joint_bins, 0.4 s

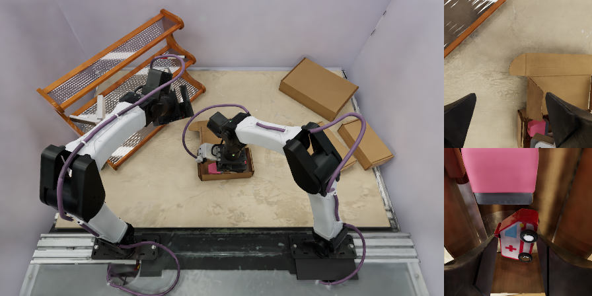R joints 44 120 86 -53 -4 -50, 281 -51 16, -3 9 -100, 100 7 -2, 49. L joints -20 95 75 -31 -4 -31, 402 154 152, 62 -15 -77, 12 -95 28, 86. Camera -114 13 861, 48 -1 -88, 0 -100 1

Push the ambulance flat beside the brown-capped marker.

128 128 127 129 127 127 143 128 128 128 128 128 128 252
